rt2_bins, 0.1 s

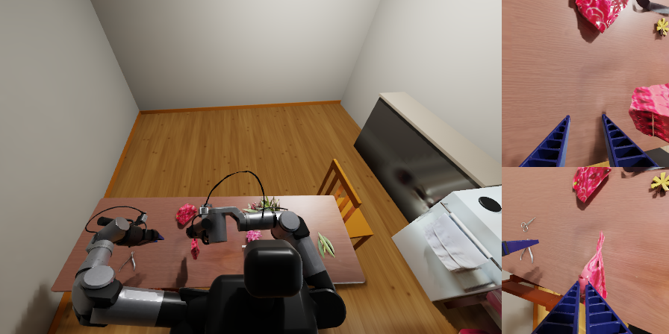R 312 274 241, 30 47 -83, 16 -88 -45, 8. L 338 482 139, 31 -33 -89, 10 -92 37, 40. Camera -91 50 1168, 67 -4 -74, -4 -100 2

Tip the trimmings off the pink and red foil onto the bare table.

0 127 133 127 129 129 128 255 128 128 128 128 128 128 156
